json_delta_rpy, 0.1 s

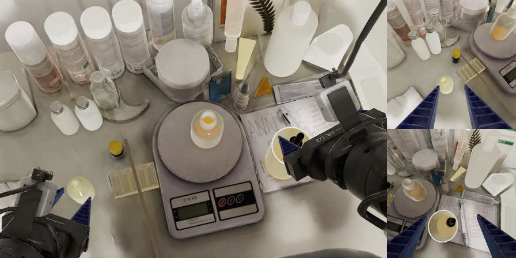R 355 -220 165, 67 23 -71, 32 -95 0, 89. L 323 152 106, 67 -38 -64, -48 -87 1, 45. Camera 142 -5 885, 31 -6 -95, -18 -98 0

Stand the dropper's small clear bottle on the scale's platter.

{"right": {"grip": 0.87}, "left": {"position": {"x": -0.7, "y": 2.8, "z": -0.9}, "rotation": {"roll": 0.1, "pitch": 0.2, "yaw": 0.2}}}
